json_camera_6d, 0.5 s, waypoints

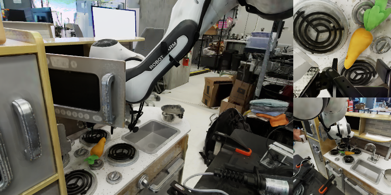R -167 131 694, -16 83 54, -96 0 -27, 67. Camera 476, 4 -93 -36
{"arm": {"position": [-0.167, 0.131, 0.694], "rotation": [0.221, 0.562, -0.797, -0.963, -0.004, -0.270], "gripper": 0.067}}

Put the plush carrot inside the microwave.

{"arm": {"position": [-0.190, 0.191, 0.730], "rotation": [0.206, 0.564, -0.799, -0.966, -0.012, -0.257], "gripper": 0.067}}
